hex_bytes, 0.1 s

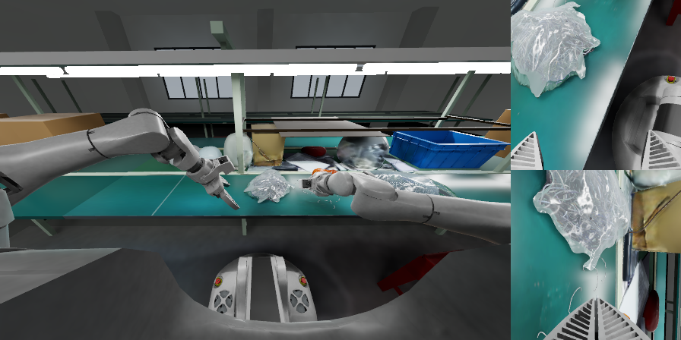R 262 422 595, -1 58 82, 0 -82 58, 0. L -107 412 495, 34 85 40, 41 25 -88, 119. Base. Camera 580, 0 49 87, 100 1 0

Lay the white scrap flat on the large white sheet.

800800800800800800FFF8008008008008008000278387E4800
